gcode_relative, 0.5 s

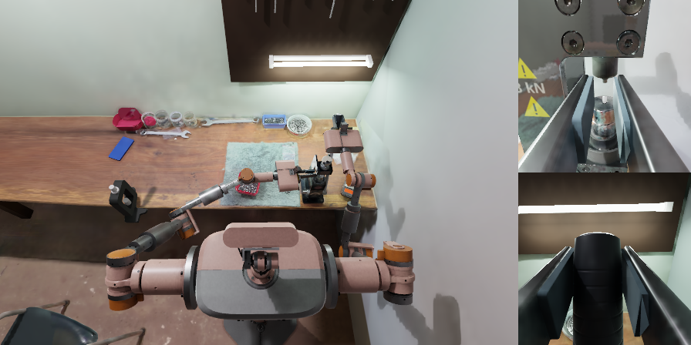R 640 -336 404, 100 2 3, 2 -100 -2, 27. L 466 -237 242, 9 -100 0, -100 -9 -1, 13. Camera -121 3 1301, 49 0 -87, -1 -100 0

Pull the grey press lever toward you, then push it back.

T1 G91 G1 X6.6 Y0.3 Z-2.7 A0.3 B0.7 C-0.1 S21.6
T2 G91 G1 X0.0 Y0.0 Z0.0 A0.0 B0.0 C0.0 S12.2
